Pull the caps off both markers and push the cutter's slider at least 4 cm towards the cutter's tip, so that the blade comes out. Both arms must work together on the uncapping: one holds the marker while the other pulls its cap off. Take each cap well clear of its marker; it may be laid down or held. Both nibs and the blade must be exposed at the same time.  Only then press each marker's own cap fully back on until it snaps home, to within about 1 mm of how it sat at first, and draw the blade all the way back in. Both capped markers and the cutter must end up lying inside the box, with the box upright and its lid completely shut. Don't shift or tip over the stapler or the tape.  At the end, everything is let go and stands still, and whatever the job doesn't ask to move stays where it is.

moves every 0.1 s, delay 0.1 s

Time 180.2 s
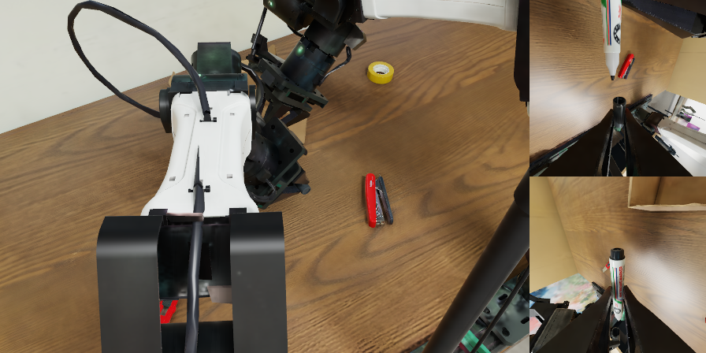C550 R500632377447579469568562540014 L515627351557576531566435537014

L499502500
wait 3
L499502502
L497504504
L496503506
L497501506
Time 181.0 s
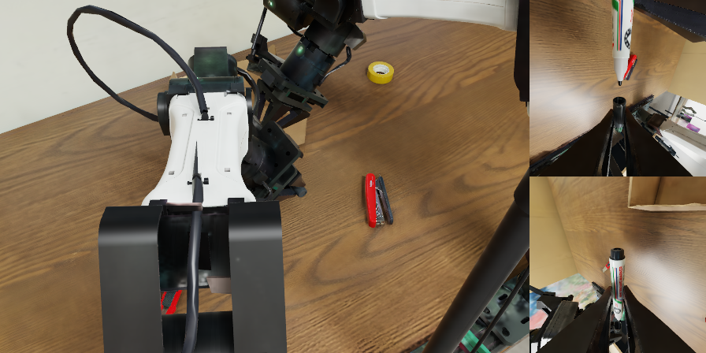C550 R500632377447579469568562540014 L514630352557576531566435538014

L497497508
L497494511
L496491514
L496488517503501499490
L494487519504501499490
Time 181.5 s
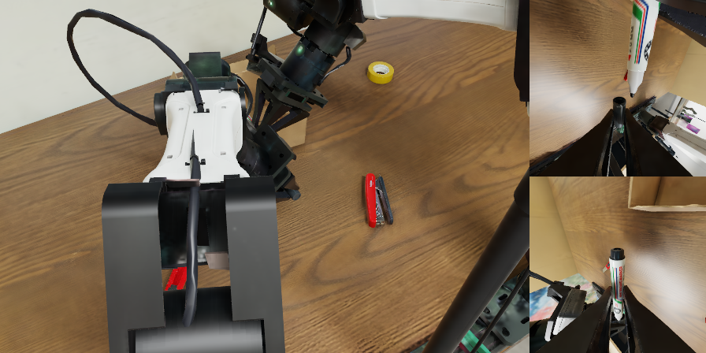C550 R500632377446579469568562540014 L512632353558577527566436540014

L492486522505500500490
L489485524506499501490
R501500498 L487484526506498502490
R500499496 L485485526507498503490
R500499494497498500490 L483486526508497504490
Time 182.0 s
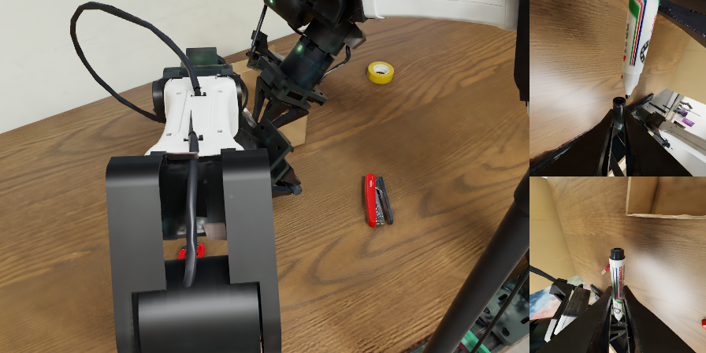C550 R500632380446580473569560541014 L513632355562575524564435540014

R500498485494497500490 L478485527510495507490
R499498477491495500490 L473484530511494509490
R500498467487493500490 L468484533512492511490
R500498461485492500490 L464483535513491513490
R500498456483491500490 L462483536513490514490
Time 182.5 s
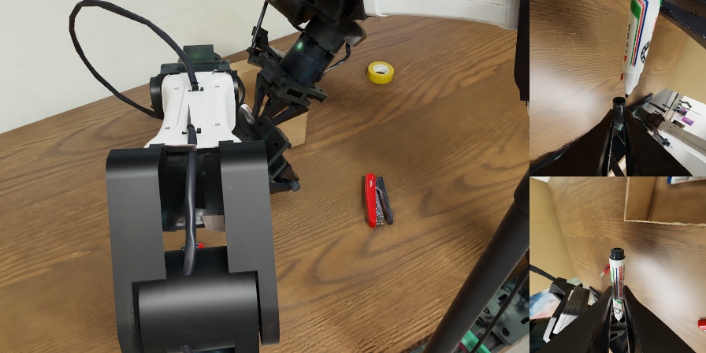C550 R500632381446580475569559542014 L512632356562575524564434539014

R501498452481491500490 L459483538514490515490
R501498449480490500490 L456482540514489516490
R501498446479490500490 L454482541515488516490
R501498445479490500490 L453481542515488517490
R501497442477489500490 L450481543516487518490
R502497439476489500490 L448480545516486518490
R502497437475488500490 L446480546517486519490
R502497437475488500490 L446480546517486519490
R502497437475488500490 L446480546516486519490
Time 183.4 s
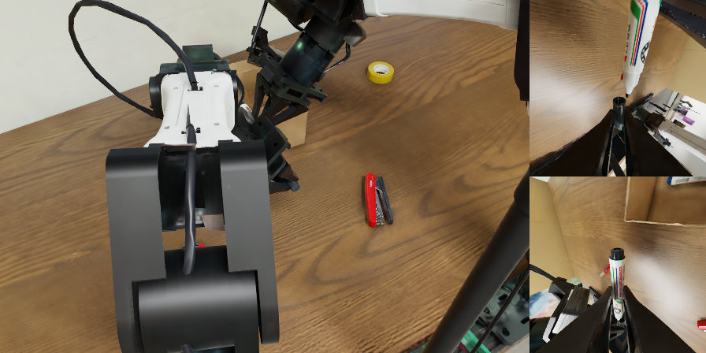C550 R500632381446580475568559542014 L512632356562575524565434538014

R502496437475489500490 L446480546516485519490
R502497437475489499490 L446480546516485519490
R502497437475489499490 L447479546516485519490
R502497437475489499490 L447479546517486519490
R501496437475489500490 L447479546517486519490
R501496437475489500490 L447479546517486519490
R502497437475489499490 L447479546516485519490
R502497437475489499490 L447479546516485519490
R501496437475489500490 L447479546516485519490
R502496437475489500490 L447479546517486519490
R502497437475489499490 L447479546517486519490
R500500500500500500490 L500500500500500500490
hold
R500500497 L497499503
R500500496 L496499503
R500500496 L496499503
R500500496495498500490 L497499502505496504490
R500500496492497500490 L498499500508494506490
R500501492492497500490 L501495491507494505490
R496504495496498501490 L505489482503496503490
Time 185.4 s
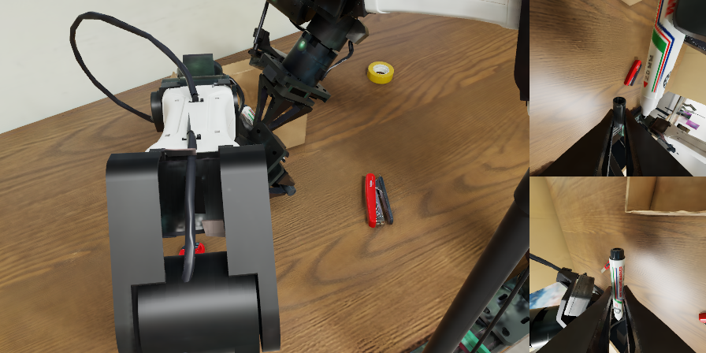C550 R501630377447579469568561540014 L511635356558576531566435537014

R496506498 L508491479
R496508497 L510493482
R497508498 L509494487
R498508500 L508489494
R499508502 L507487499
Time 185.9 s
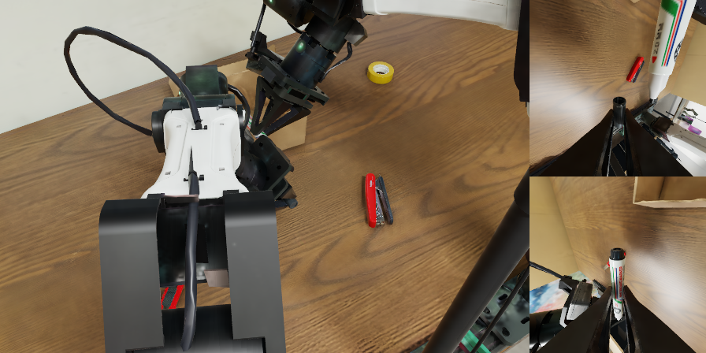C550 R501630376447578467567562540014 L511634351556577531566436539014

R499507502 L507484500
R499508502 L507483501
R499508502 L507480504
R500507502 L507477506504501500490
R500505502 L507479506504501500490
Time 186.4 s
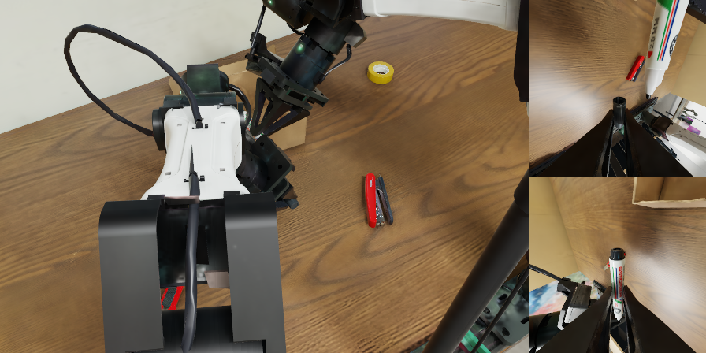C550 R500631376447578467567562540014 L512633351556577531566436540014

R500505502 L507483504503501500490
R500505502 L507485503
R500505501 L506485502
R500504501 L506485503
R501504501 L506486503
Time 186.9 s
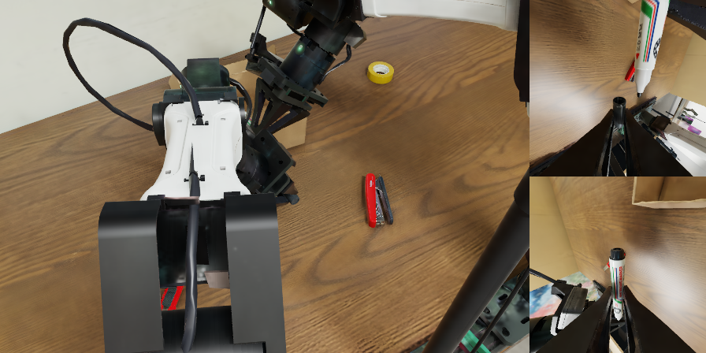C550 R500631376447578467567563540014 L512632351556577531566436539014

R500504501 L505488503
R500503501 L503492501
R501502501 L501494500
L500496500
L500498500
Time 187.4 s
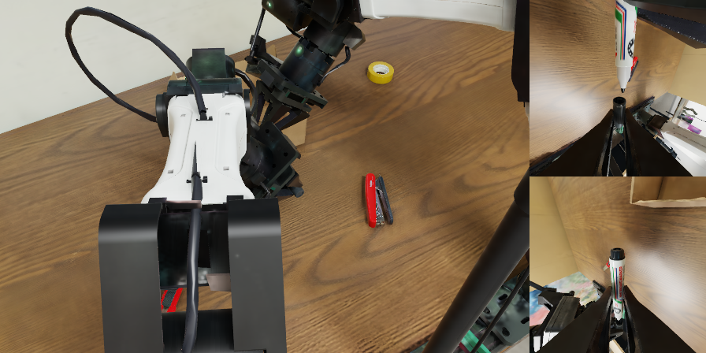C550 R500632376447578467568562539014 L513629352556576532566435538014

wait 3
L501500500499500499490
L501499500
L502499500498500498490
L502499501497501498490
L502500501497501498490
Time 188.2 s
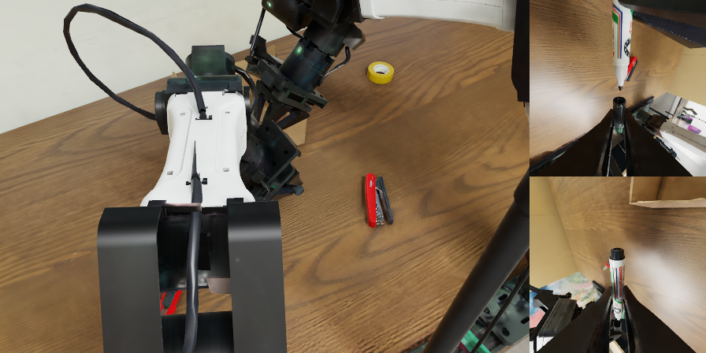C550 R500632376447579467568562540014 L513628352556576532566435538014

L502502502
L502506501497501498490
L502507500497501498490
L502507501497501498490
L502505500
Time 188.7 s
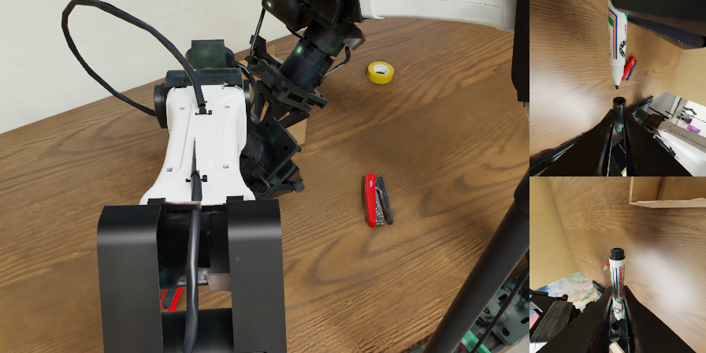C550 R500632376447579467568562540014 L513628352557576530566436539014

L501502500
hold
hold
hold
hold
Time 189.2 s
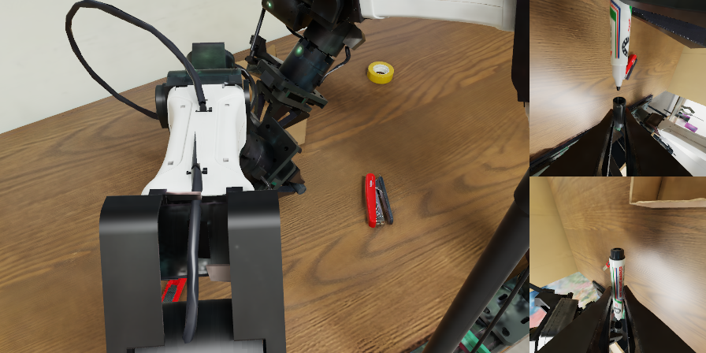C550 R500632376447579467568562540014 L514628352558576529565435539014

hold
L499500501
L498501503
L498501504
L498501504
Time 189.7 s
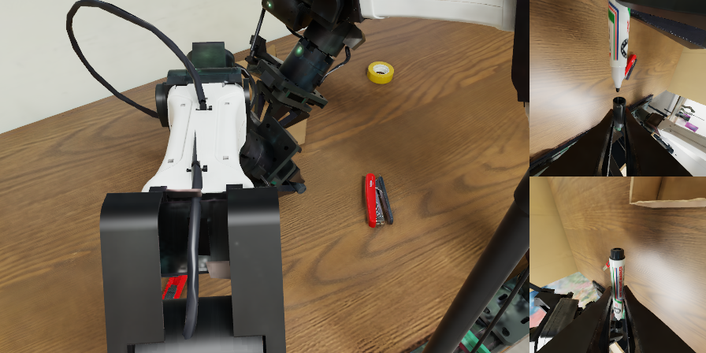C550 R500632376447579467568562540014 L514628353558576529566435539014

L497500503
L496500503
L496500504
L495499505
L494499506
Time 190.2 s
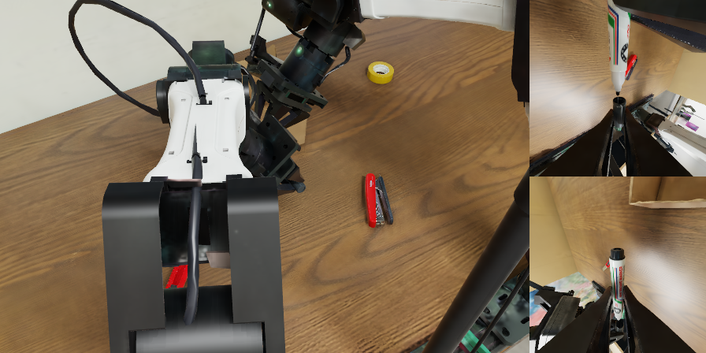C550 R500632376448579468568561540014 L514629353558576528566436539014

L494499507
L495498506
L497498504
L498498502
L498498502
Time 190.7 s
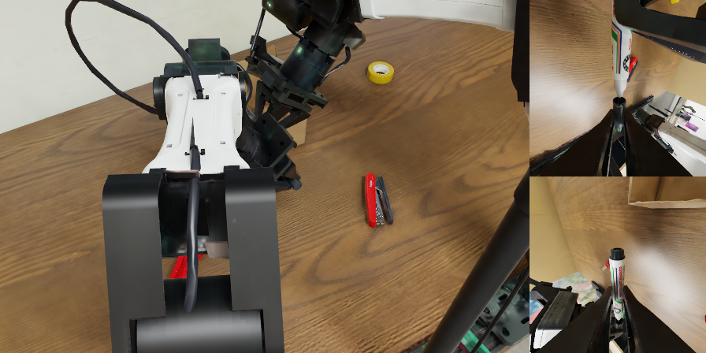C550 R501632376448579468568561540014 L513629355558576528566436539014

L498498502
L498498502
L498498502
L499499501
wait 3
L499500503
L497500505
L496500508
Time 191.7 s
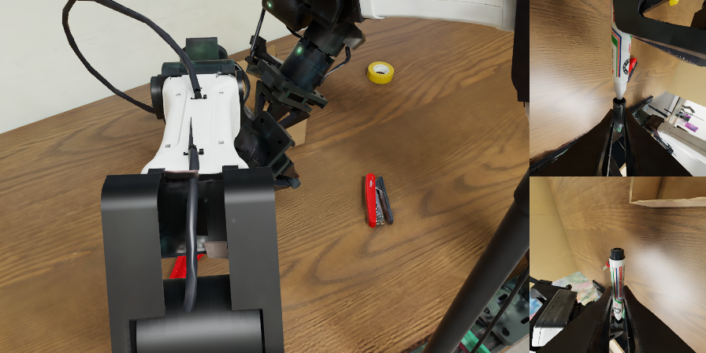C550 R500632376447578467568562539014 L512629356558576529565435539014

L495500509
L495500510
L496499509
L495499509500500500490
L495499507501499501490
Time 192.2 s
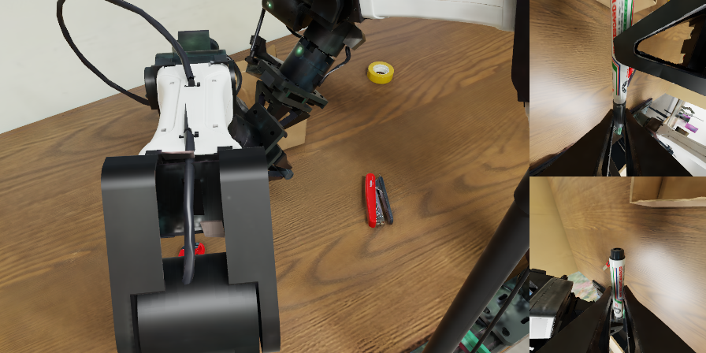C550 R500632376447578467568562540014 L510629360558576529566435539014

R500500494498499500490 L492499509502498503490
R499500487496498500490 L487499512503497505490
R500499479493496500490 L481498515505495507490
R500499472490495500490 L477497517506494508490
R500498469489494500490 L475497518506493509490
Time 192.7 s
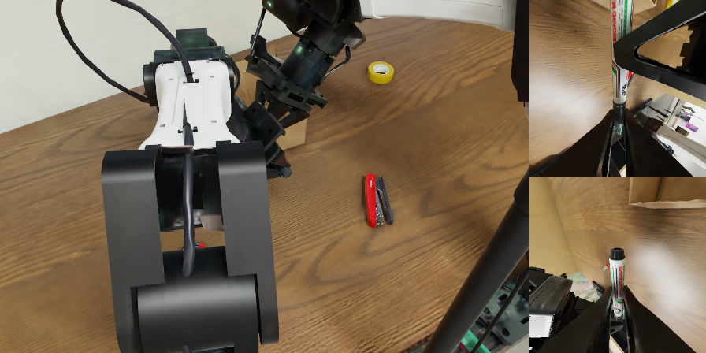C550 R500632376447578468568562539014 L509629360558576529566435539014

R500498465488494500490 L473496520507493510490
R500497462487493500490 L470496522507492511490
R500497459486493500490 L468495524508492512490
R500497458485492500490 L467495524508491512490
R501497456484492500490 L466495525508491513490
R501497453483492500490 L463494526509491514490
R502496450482491500490 L461494528510490514490
R502496450482491500490 L461494528510490515490
R502496450482491500490 L461494527509490514490
R502496450482491500490 L461494527509490514490
R502496451482491500490 L461494527509490514490
R502496450482491500490 L461494528510490515490
R502496450482491500490 L461494528510490515490
R502496450482491500490 L461494527509490515490
R502496450482491500490 L461494527509490515490
R502496451482491500490 L461494527510490515490
R501497465487494500490 L473496520507493510490
R500499479493496500490 L485498511504496506490
R500500489496498500490 L494499506501498503490
R500500500500500500490 L502499500499500500490
R500500500 L502499500500500500523
R501500501501500500490 L502500500500500500523
L502500500499500500517
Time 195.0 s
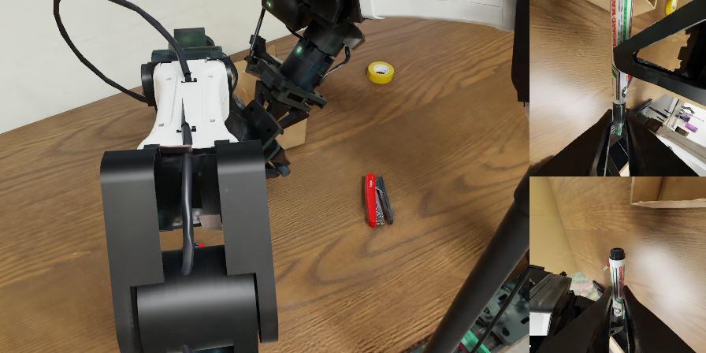C550 R500632376447578467568562539014 L509629360558576530565435538035

hold
L493489495
L485479489
L479472489
R499497507506495499490 L475488487502506506500
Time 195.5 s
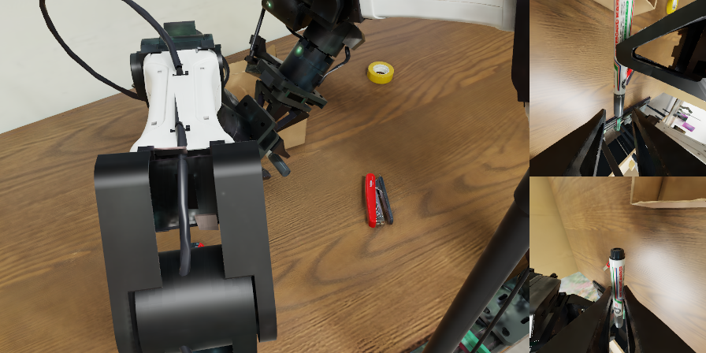C550 R500632376447578467568562539014 L505623358559576528564436542035

R498493514512490499490 L473506483503513512500
R494492516512491501490 L481511486502512511500
R492497521515488501490 L477519484501515514505
R494502522516486498490 L473525480499516517505
R494504520513488499490 L476523484498513515500
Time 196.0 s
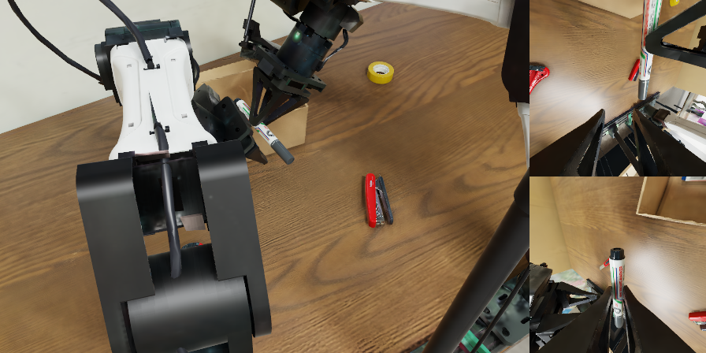C550 R500627380451583471563556554014 L497625353554581523575441529040

R493503522515487500490 L474527481498514516500
R494503524517486499490 L471532476496516518500
R494504521514488499490 L476529477495513515500
R495506522515487499490 L475531474493514516500
R494506525517486499490 L472534471493516517500
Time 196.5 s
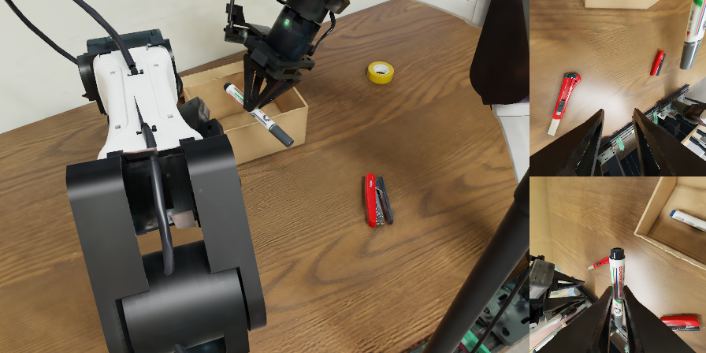C550 R497625387455587478553545572014 L489631348543589517588455514040

R495507521514489499490 L477530473492513514500
R496508522515488499490 L475531471492514515500
R496508524516487499490 L471532471493516517500
R496508521513490499490 L476528474494513514500
R497509522514489500490 L474527473494514516500
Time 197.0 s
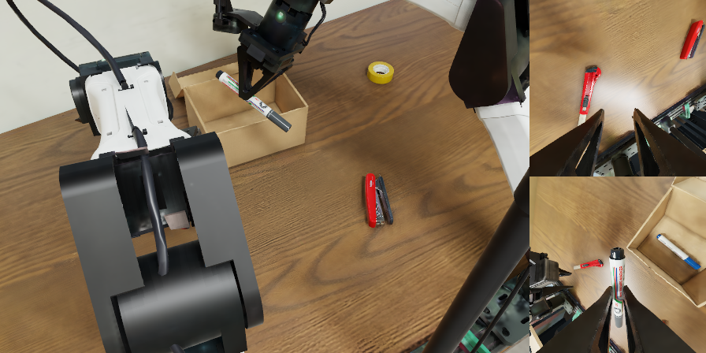C550 R495625394456589488540531586014 L480641340530595507595470500040

R497509524516488500490 L471528471495516518500
R497508522514491500490 L476522473494513515500
R495508526516490500490 L476520473495513515500
R495509529518489500490 L475522475496514517500
R494510533521487500490 L477525474495514516500
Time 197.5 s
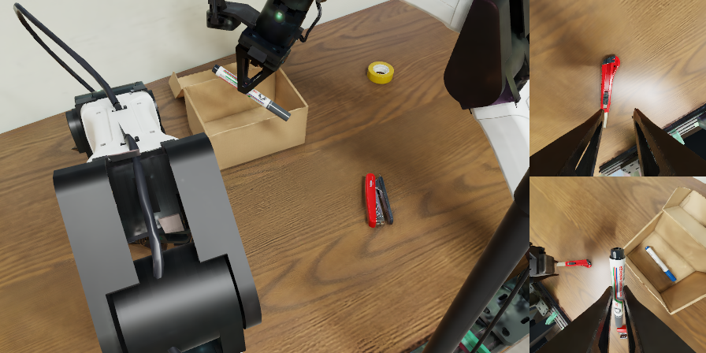C550 R493625400455589498527516595014 L471650335516599503598485485040

R495511534522486499490 L480524475495512515500
R497514534522485497490 L486515479495508511500
R497516534521485496490 L491507482495505507500
R497518534521485495490 L494502486497502505500
R496517535522485495490 L496501487497501505500
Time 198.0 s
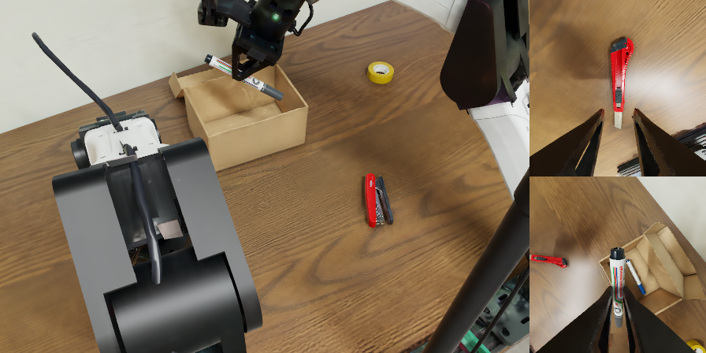C550 R490625410452587513509490599014 L467656331507600499596493474040

R496516535522484495490 L497501488497500504500
R498518534521484494490 L497501488497500504500
R499523534520484492490 L498501491498500503500
R500525531518485491490 L499501494
R501523524513489492490 L500501497
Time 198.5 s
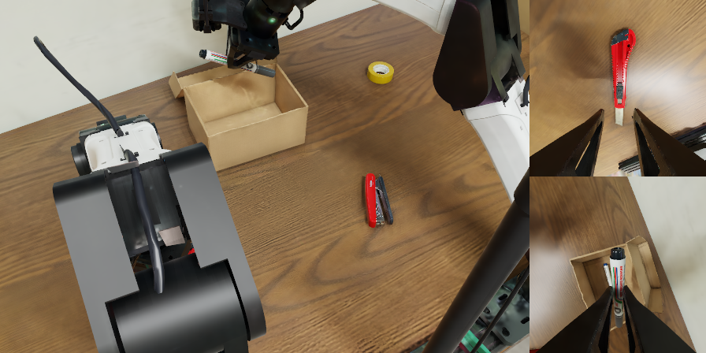C550 R486627420450583526488464593014 L466656328504600498596495474040

R501521522511490493490
R500518521510491494490
R500518520510492494490
R499517519509493495490
R500513516506496496490
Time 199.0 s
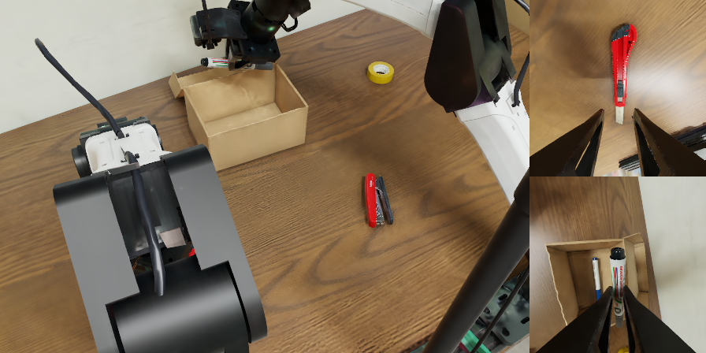C550 R485630425451582530474454585014 L466657328504600497596496474040

R501514515505497496490
R500515516505497496490
R500514517506496496490
R499512517506496497490
R500509515505498498490
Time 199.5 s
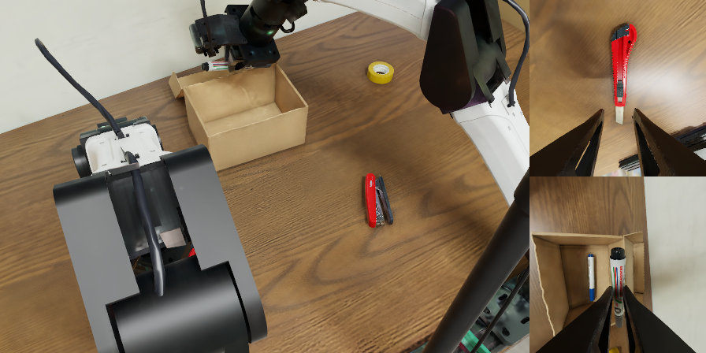C550 R485633426452582530467451581014 L466657328504600497596496474040

R500508513504499499490
R500507511
R502509510
R503510509
R503510509
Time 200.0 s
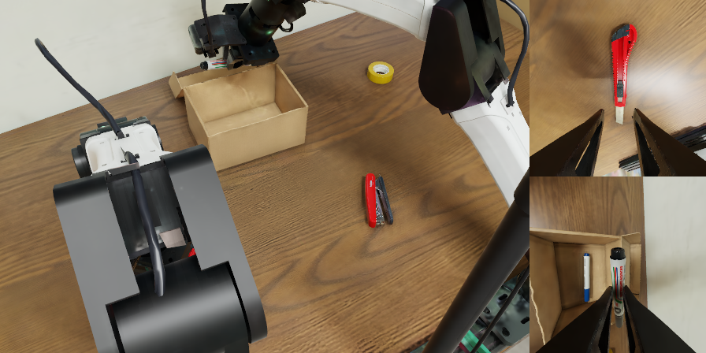C550 R484632428451581532466449579014 L466657328504600497596496474040

R502510507
R501509504
R500505502
hold
R499497501
